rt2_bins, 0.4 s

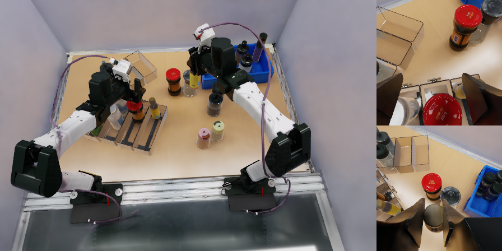R 402 -98 305, 80 52 -30, 54 -84 -1, 25. L 385 139 195, 81 -48 -34, -50 -87 1, 86. Camera -200 -49 955, 46 -2 -89, -6 -100 0

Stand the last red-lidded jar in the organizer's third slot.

0 75 189 106 127 129 181 231 160 78 123 129 135 44 0
